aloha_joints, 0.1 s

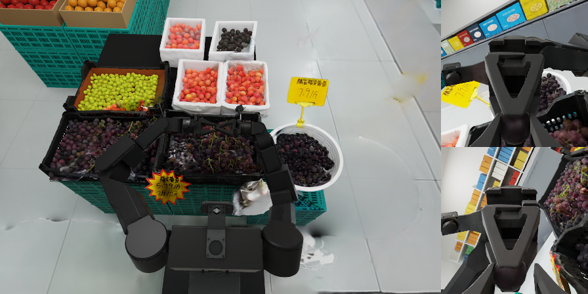R joints -46 15 23 -89 -113 -14 66, 490 0 331, 1 100 1, 41 1 -91, 31. L joints 75 -35 -71 79 47 -48 16, 487 14 335, 0 -100 -1, -91 1 -42, 22. Camera -103 1 1181, 51 -1 -86, 2 -100 2
[1.301, -0.614, -1.231, 1.383, 0.815, -0.832, 0.284, 0.22, -0.811, 0.258, 0.409, -1.558, -1.965, -0.240, 1.153, 0.31]

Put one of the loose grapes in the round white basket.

[1.301, -0.614, -1.231, 1.383, 0.815, -0.832, 0.284, 0.19, -0.819, 0.257, 0.413, -1.558, -1.966, -0.237, 1.157, 0.30]
